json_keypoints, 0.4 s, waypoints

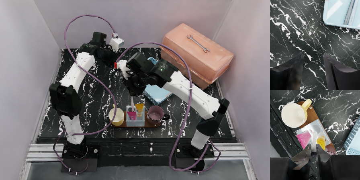R 211 29 279, 22 53 -82, 87 -49 -8, 10. L 448 130 204, 47 -48 -73, -71 -71 1, 36. Camera -170 15 943, 51 0 -86, 0 -100 0
{"right": {"points": [184.3, -34.6, 376.8, 197.9, 36.7, 280.0, 223.9, 22.0, 277.5]}, "left": {"points": [391.4, 187.9, 292.1, 428.7, 110.0, 204.2, 468.0, 149.4, 203.6]}}

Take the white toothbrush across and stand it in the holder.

{"right": {"points": [187.6, -31.0, 356.9, 206.4, 37.9, 260.0, 223.6, 27.8, 258.2]}, "left": {"points": [389.9, 187.3, 293.1, 426.6, 109.1, 205.3, 466.1, 148.5, 204.4]}}
